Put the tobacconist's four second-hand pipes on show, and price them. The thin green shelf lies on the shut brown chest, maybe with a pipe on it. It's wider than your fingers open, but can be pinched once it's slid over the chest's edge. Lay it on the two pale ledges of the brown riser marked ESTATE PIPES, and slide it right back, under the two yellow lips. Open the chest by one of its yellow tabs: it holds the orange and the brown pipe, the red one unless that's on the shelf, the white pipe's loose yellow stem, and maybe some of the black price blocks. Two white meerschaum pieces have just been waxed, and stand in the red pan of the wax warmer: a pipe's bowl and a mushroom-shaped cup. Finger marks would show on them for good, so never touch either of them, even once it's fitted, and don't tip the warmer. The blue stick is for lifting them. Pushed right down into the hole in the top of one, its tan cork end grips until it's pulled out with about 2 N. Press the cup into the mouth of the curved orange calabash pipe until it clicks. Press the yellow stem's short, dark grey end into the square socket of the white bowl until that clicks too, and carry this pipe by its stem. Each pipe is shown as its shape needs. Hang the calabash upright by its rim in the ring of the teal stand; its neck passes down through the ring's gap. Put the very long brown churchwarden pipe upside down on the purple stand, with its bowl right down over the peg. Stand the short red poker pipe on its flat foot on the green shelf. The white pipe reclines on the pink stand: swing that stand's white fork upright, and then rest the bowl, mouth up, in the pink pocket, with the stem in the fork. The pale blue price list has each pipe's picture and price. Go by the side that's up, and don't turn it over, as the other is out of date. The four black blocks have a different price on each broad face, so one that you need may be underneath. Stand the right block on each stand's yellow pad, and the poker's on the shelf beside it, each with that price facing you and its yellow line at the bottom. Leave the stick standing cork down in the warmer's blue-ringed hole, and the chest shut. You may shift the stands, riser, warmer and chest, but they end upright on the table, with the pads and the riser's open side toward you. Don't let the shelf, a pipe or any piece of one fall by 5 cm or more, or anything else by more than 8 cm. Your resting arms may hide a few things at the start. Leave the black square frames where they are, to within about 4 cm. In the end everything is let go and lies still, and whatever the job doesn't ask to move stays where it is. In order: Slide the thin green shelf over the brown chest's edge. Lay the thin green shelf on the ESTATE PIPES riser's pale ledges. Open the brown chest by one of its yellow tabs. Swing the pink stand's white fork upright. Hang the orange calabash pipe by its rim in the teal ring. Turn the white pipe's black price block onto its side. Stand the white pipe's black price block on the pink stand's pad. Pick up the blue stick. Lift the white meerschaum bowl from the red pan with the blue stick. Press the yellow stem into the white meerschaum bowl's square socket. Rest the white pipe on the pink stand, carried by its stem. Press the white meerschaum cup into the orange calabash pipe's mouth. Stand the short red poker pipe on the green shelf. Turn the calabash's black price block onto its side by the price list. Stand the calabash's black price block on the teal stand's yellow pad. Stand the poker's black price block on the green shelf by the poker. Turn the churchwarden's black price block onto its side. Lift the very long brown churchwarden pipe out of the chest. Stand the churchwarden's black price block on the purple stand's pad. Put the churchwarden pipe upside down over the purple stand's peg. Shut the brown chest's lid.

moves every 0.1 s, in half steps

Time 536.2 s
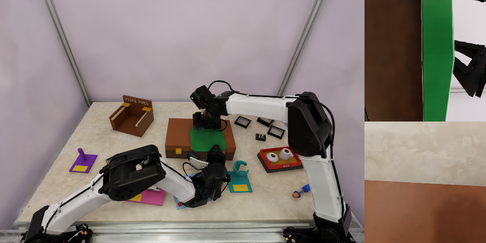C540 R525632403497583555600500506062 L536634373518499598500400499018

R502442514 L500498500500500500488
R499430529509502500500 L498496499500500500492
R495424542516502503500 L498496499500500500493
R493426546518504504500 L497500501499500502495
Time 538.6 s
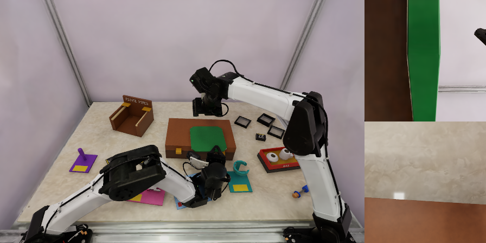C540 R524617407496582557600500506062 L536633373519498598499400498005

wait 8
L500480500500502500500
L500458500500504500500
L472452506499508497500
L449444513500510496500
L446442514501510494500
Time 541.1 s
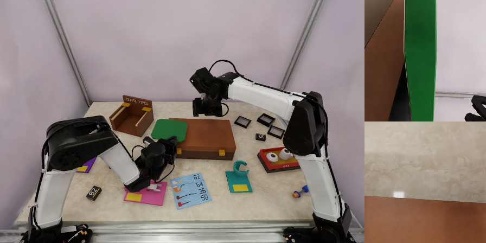C540 R524617406496582557600500506062 L492630383533510594504400509005

L449440513512518490500
L449440513512520488500
L459440511514520489500
L452440512513520491500
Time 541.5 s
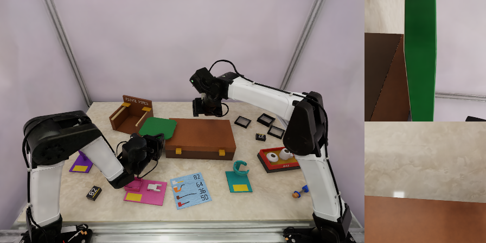C540 R524617406496582557600500506062 L479629386537512592504401512005

L451440514515520492500
L457440510514520494500
L453440515516520495500
L454438513518522495500
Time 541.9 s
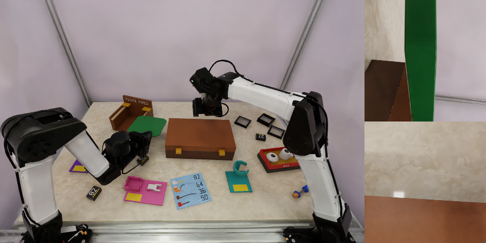C540 R524617406496582557600500506062 L466629389540514590502401515005

L463438511518524495500
L458440513519524498500
L458440513519526498500
L463442511521526499500
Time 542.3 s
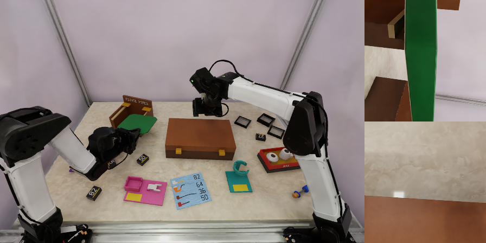C540 R524617406496582557600500506062 L454628392544516588501401517005

L458442513522522500500
L459442515524522501500
L456444516525520503500
L454454522525518503500
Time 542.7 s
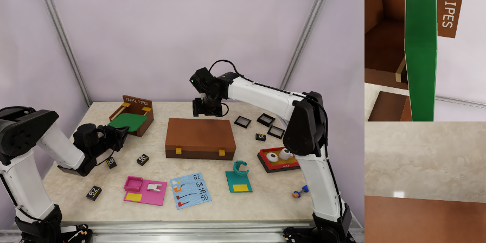C540 R524617406496582557600500506062 L441628394546516587499402519005

L463462522527516504500
L476468522526516506500
L487472522526516506500
L500464522528514507500
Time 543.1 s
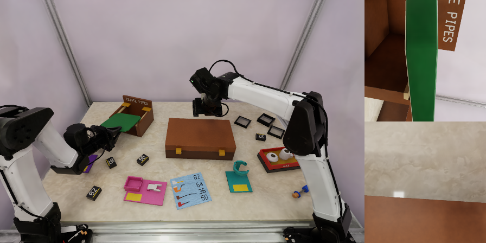C540 R524617406496582557600500506062 L434629395549515586499402518005

L507470530526510506500
L516474535523508507500
L516476539521506506500
L515478538521504506500
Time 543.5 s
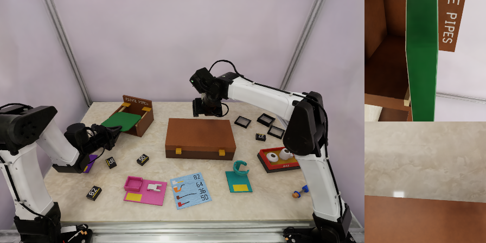C540 R524617406496582557600500506062 L434630398551513585499401516005

L516480535520502505500
L516482535518502504500
L516484535515502505500
L512486535515500505500
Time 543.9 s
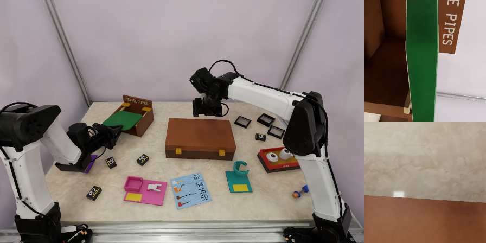C540 R524617406496582557600500506062 L434631400552512585500401514005

L512484530515500505500
L510484525513500504500
L509482522513500504500
L509482522513500504500
L510482521513500504500
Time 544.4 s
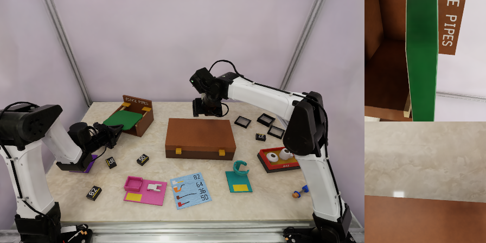C540 R524617406496582557600500506062 L435631400552512585500401514005

L512482521513500504500
L508482520512500504500
L507482512512498504500
L504480506510500503500
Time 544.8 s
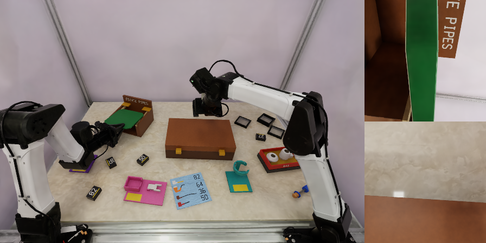C540 R524617406496582557600500506062 L435631403551511585501401513005

L503482504510500503500
L503482504510500503500
L501482503508500502500
L501482503508500502500
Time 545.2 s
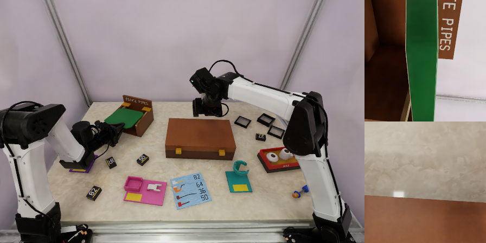C540 R524617406496582557600500506062 L436630403551510586502401511005

L502486501506502501500
L504492497
L504494497
L504496497
